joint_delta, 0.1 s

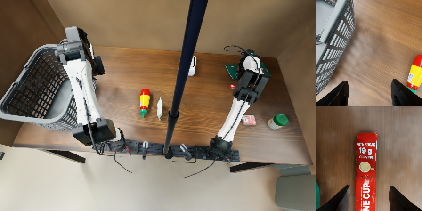R joints -19 141 121 -61 24 67, 461 -485 51, 0 -44 -90, -100 -3 2, 46. L joints 22 75 98 -86 -1 -2, 245 352 327, 42 18 -89, 40 -92 0, 46. Camera -188 46 881, 47 2 -88, 8 -100 2

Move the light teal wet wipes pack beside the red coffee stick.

R532411388526470471501 L500500500500500500501
